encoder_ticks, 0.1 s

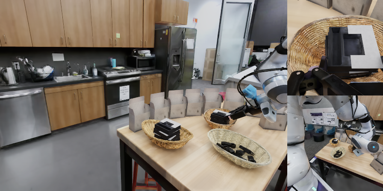R joints -17 10 -17 -134 93 137 49, 541 -245 62, 74 27 -61, 33 -94 -1, 88. Camera 77 516 423, 84 -45 -31, -47 -88 1
1850,2159,1850,527,3111,3607,2601,88

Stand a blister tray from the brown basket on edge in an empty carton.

1850,2159,1850,527,3111,3607,2599,88
